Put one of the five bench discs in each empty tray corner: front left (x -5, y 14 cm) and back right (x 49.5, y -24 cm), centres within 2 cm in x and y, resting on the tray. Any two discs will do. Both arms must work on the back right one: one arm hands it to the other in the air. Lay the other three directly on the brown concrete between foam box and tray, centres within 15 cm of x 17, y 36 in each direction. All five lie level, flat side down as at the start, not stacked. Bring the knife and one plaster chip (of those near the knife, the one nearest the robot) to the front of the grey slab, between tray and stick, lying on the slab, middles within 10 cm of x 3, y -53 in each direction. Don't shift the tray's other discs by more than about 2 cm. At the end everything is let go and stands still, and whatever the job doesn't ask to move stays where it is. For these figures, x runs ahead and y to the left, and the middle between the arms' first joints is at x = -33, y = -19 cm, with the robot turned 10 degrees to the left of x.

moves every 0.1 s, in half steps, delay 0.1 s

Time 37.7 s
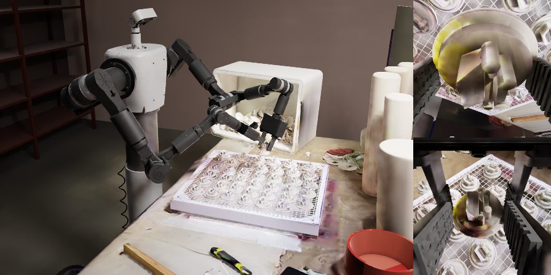C520 R566664700575556535543500409039e451668632 L570675702466593484543500410065e533634768

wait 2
R510504505500498500500
R521510510500494500500
R523514511500494500500
R522512509500494500500 Le522494524
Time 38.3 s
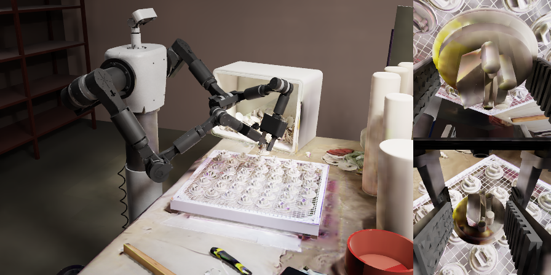C520 R569666702574556537545500411039e452667632 L570675702466593484543500410065e534634769

R521512510e520482484 Le525492529
R522514509e520482484 L508502510
R522514509
R521514510 L496500495
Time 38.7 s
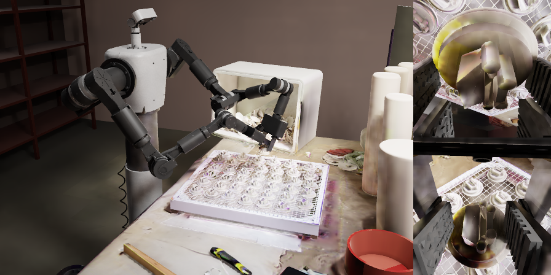C520 R573669703573556538547500411039e455664631 L570675703466593484543500410065e536633772

R511510507 L497500497e525488527
R503504503500500500462 Le522490526
R500500500500500500462e507494489 L506502511
R500498500500500500475e507494489
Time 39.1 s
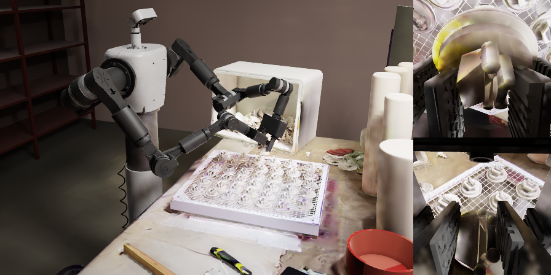C520 R575670705573556539546501411026e456664631 L570675702466593484543501410065e538632773

R502498499497500499475 L497500497
R500500500500500500475 L497500497
L499500498500500500516
L499500498500500500516
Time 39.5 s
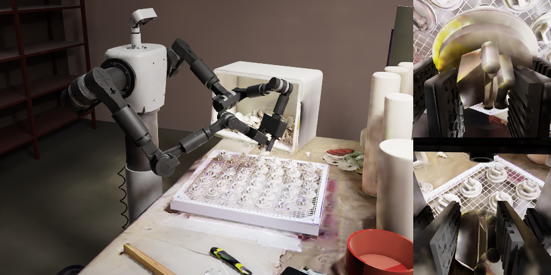C520 R575670705573556539546500411026e457663630 L570675702466593484543500410067e538632774

L499500498500500500511
hold
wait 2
R474474480 L521460511
R445448460 L545420524
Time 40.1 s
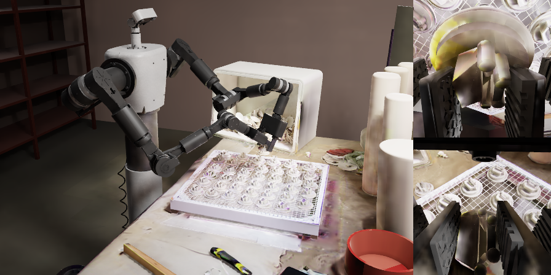C520 R572668704573556539547500412026e456663629 L571673703465592484543501410080e540630774

R464464471 L535440515
R491492488 L512478504
hold
hold
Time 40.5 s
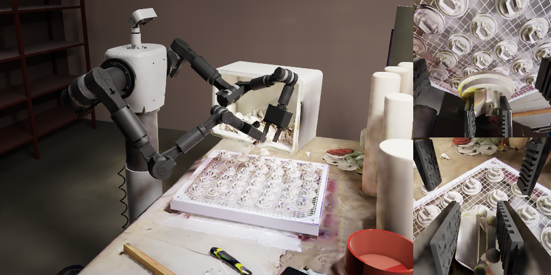C520 R568663700573556539547500412026e455664625 L575665704466593483543499410080e542624774

hold
R524512466500506500490e500500494
R583544376501522502490e499500473
R634582260501538502490e499498449
R587560324499528503490e499498462
